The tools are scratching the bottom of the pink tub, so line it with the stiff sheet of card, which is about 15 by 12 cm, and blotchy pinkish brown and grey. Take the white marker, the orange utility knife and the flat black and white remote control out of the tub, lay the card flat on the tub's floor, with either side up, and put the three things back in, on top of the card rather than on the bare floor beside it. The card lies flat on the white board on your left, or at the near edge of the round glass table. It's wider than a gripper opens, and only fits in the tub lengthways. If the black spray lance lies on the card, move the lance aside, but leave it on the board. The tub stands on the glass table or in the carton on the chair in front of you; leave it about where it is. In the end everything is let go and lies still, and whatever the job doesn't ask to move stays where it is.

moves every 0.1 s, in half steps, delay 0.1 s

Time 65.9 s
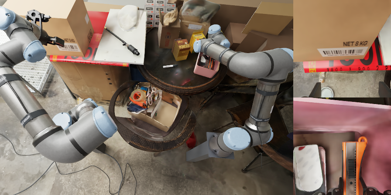C563 R637760465528595490590470468027 L378662411503588548600501491088

R500528498
R500518498
R500510498500500498514
R500504500500500498509
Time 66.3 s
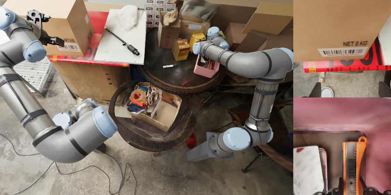C563 R637764464529595490590470468027 L378662411503588548600501491088

R500502500500500498509
R500502500500500500509
R498502500500500500508
hold
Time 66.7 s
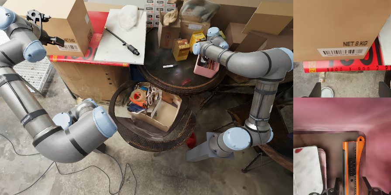C563 R638764464529595490589469468037 L378662411503588548600501491088

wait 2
R498482500
R498462500
R500424500
R500386500
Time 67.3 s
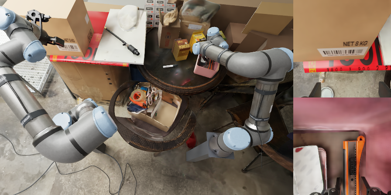C563 R637763464529595489590469468035 L378662411503588548600501491088

R490356501502506502500
R480336499502512502500
R446334497506528506500
R414338494510544509500
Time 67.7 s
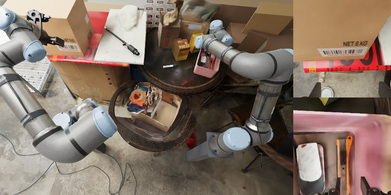C563 R636748464528595489589470466035 L378662411503588548600501491088

R369370491515556511500
R337402488517566513500
R309436488517570513500
R291462486517572515500
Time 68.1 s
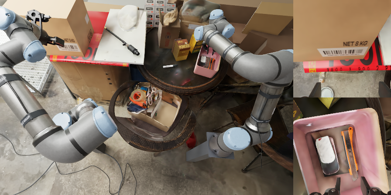C563 R622732464522597489581475446035 L378662411503588548600501491088

R279478487517572515500
R275486485517570515500
R271490488517570515500
R271494486517570515500
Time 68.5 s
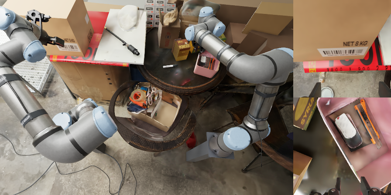C563 R597729462513599491562484423035 L378662411503588548600501491088

R277514487517570515500
R285534487517570515500
R317570489515564513500
R345602490513558511500
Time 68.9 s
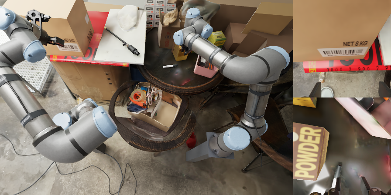C563 R570730461505600495538494408035 L378662411503588548600501491088

R391612491508542508500
R428612494506528506500
R460584496504516504500
R480556497502510502500
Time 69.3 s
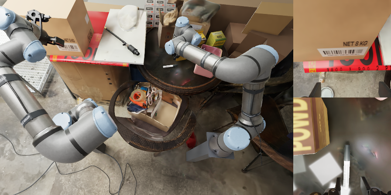C563 R555742460501600499520499402035 L378662411503588548600501491088

R490530499
R496516498
R498506498
hold
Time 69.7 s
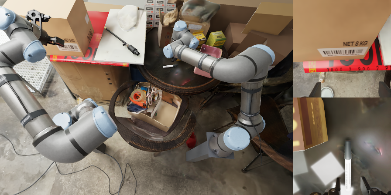C563 R553748460500600500517500401035 L378662411503588548600501491088

hold
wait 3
R500526500
R498552500
R498578502
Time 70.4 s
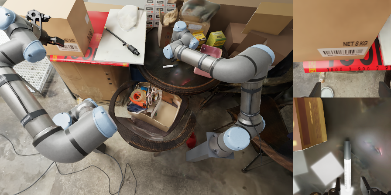C563 R553749460500600500516500401035 L378662411503588548600501491088

R498594500
R498592500
R498586500
R498570500
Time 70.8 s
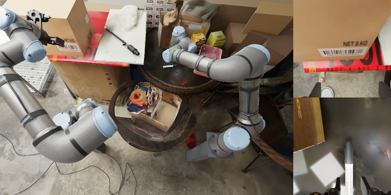C563 R552759460500600500516500401035 L378662411503588548600501491088

R500558500
R500542500
R500532500
R500520500
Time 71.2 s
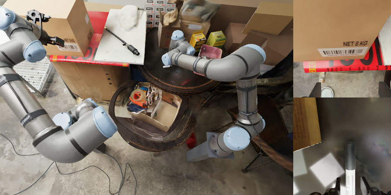C563 R552766460500600500516500401035 L378662411503588548600501491088

R500512500
R500506500500500500464
R500502500500500500464
R500500500500500500464
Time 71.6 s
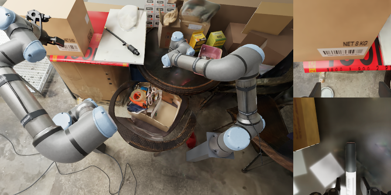C563 R552768460500600500516500401035 L378662411503588548600501491088

hold
R500500500500500500474
R500500500500500500485
R500500500500500500485
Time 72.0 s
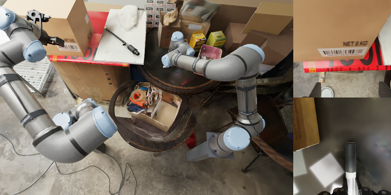C563 R552768460500600500516500401015 L378662411503588548600501491088

R500486500500500500485
R500474500
R500442500
R498410502
R500376502
R500352502
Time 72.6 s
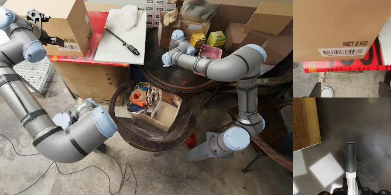C563 R553763460500600499516499401015 L378662411503588548600501491088

R516336503500490500490
R532328504500480500490
R571340508500462500490
R605356511500448500490
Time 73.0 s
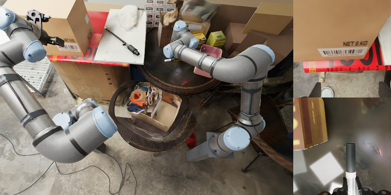C563 R554745460500600499520499402015 L378662411503588548600501491088

R643392515500438500490
R671422517500432500490
R693452520498428498490
R707472520498428498490
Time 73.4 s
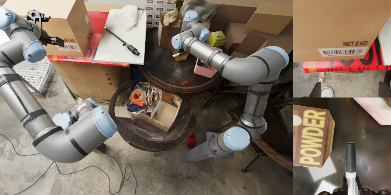C563 R568731462500600499543499410015 L378662411503588548600501491088

R715484519498428498490
R719490519498428498490
R719496519498430498490
R717502519498430498490
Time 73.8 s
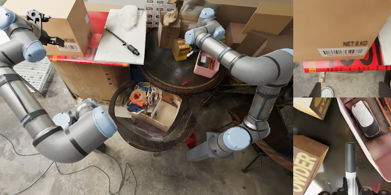C563 R593729464501600498568498426015 L378662411503588548600501491088

R707526518500430498490
R695548516500432498490
R661584514500440498490
R631614511498448498490
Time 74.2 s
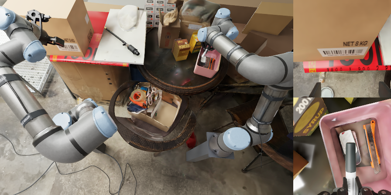C563 R618731466502600499586497449015 L378662411503588548600501491088

R590630507498464500490
R558638503500476500490
R534628500500488500490
R520616499500494500490
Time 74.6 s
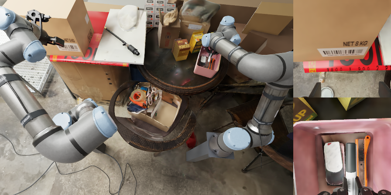C563 R630746468503600499594497465015 L378662411503588548600501491088

R512594499
R508576500
R504556500
R504540500
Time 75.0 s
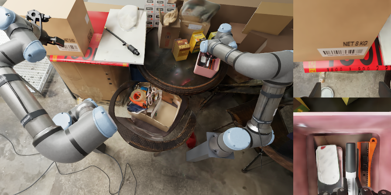C563 R631758468503600499594497466015 L378662411503588548600501491088

R504524500
R504514500
R504506500500500500514
R504502500500500500510
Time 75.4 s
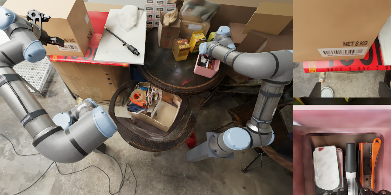C563 R631762467503600499594497467015 L378662411503588548600501491088

R502500500500500500510
R502500500500500500510
R500498500500500500509
hold
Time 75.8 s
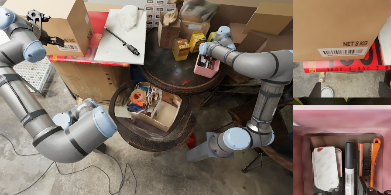C563 R632762467503600499594497467026 L378662411503588548600501491088

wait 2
R500484500
R500468500
R500434500
R500404500
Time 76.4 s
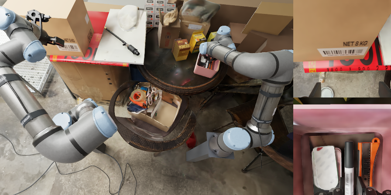C563 R632761467503600498594497467025 L378662411503588548600501491088

R498368496
R498342492
R495326480
R494320470
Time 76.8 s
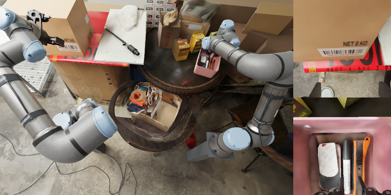C563 R632747467503600498594497467025 L378662411503588548600501491088

R490328454502500500540
R487338443502500500540
R486354429502500500540
R484366419500500500540
